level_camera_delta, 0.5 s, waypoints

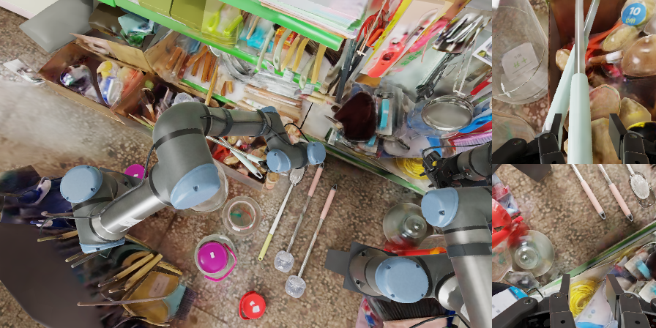R 547 866 168, -1 100 0, -53 0 85, 35. L 75 1199 321, -52 84 17, 50 14 86, 46. Camera 1509, 0 97 24, 100 0 0

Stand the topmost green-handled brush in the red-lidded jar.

R500500500500500500501 L474538505501503501500
